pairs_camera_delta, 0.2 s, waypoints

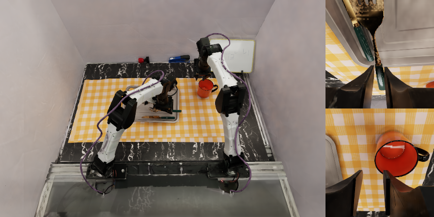R 219 -181 1040, 2 18 98, 100 1 -2, 34. L 42 12 1035, 7 53 85, 18 -84 51, 13. Camera 952, -2 -51 -86

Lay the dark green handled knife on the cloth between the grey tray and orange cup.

R: rotation rx=-0.1 ry=+0.1 rz=+0.1 grip=+1 | L: position x=+0 y=-2 z=-3 rotation rx=+0.5 ry=+0.2 rz=-0.1 grip=-13
